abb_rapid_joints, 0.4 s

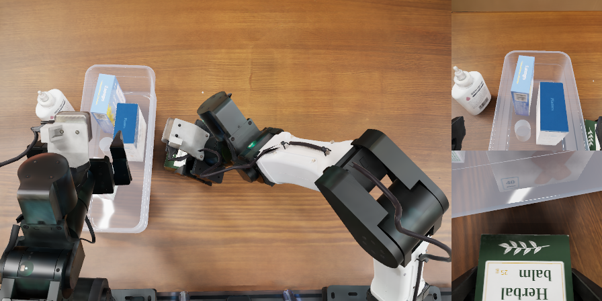R joints 45 114 57 3 -20 -27, 284 101 23, 16 63 -76, 97 -25 0, 63. L joints -4 32 28 -26 -3 -1, 257 241 206, 87 0 -50, -1 -100 -1, 95. Camera 6 38 904, 31 -2 -95, -2 -100 1
T_ROB_R: MoveAbsJ [44.8,114.2,56.9,3.4,-20.2,-26.7], vmax, fine, tool0;
T_ROB_R: g_MoveTo 62.8;
T_ROB_L: MoveAbsJ [-4.4,32.2,28.1,-25.7,-2.9,-1.4], vmax, fine, tool0;
T_ROB_L: g_MoveTo 94.9;

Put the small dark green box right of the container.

T_ROB_R: MoveAbsJ [44.6,115.4,56.3,5.3,-22.0,-28.1], vmax, fine, tool0;
T_ROB_R: g_MoveTo 58.3;
T_ROB_L: g_MoveTo 95.6;
